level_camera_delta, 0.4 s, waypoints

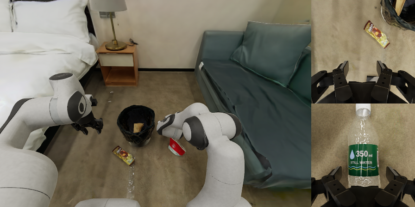R 131 943 641, -16 95 26, 85 0 53, 85. L -311 561 376, 0 100 1, 99 0 10, 55. Camera 980, 2 68 73, 100 -2 0

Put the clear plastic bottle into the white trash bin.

R498508504500500500456 L500500500500500500499
